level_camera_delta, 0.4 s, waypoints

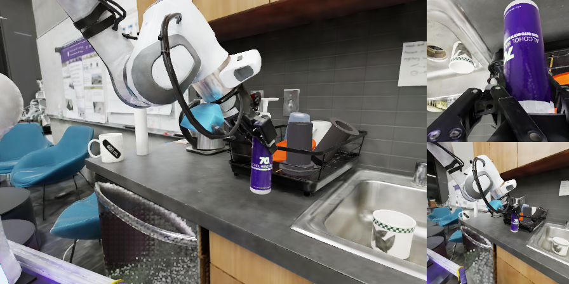R 112 117 526, 56 77 30, -44 -3 90, 48. Camera 256, 0 19 98, 100 2 0

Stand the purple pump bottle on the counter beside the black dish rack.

R523512500498498498460
